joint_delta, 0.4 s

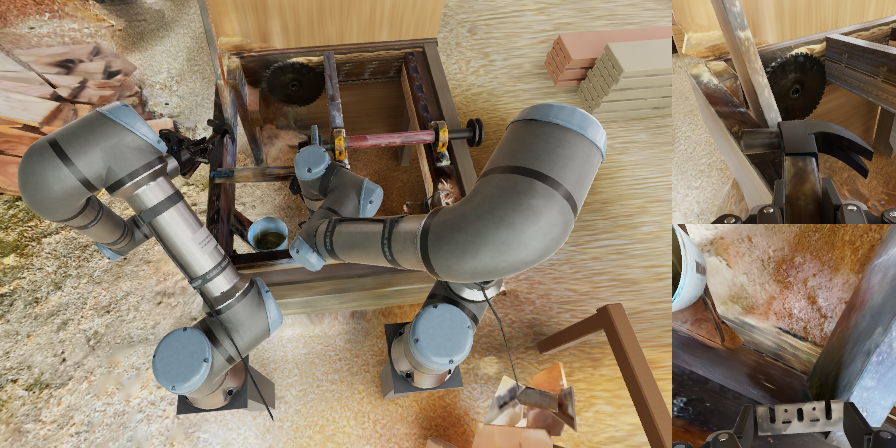R joints -39 -93 -134 -47 88 23, 341 -50 44, -2 -8 -100, 48 -88 6, 64. L joints -55 -138 -117 26 34 45, 691 303 39, 78 -46 -42, -52 -85 -4, 29. Camera -153 -47 1011, 47 -2 -88, -9 -100 -2

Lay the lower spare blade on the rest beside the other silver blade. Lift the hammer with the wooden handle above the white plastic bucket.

R502504501483499787490 L500500500500500500471
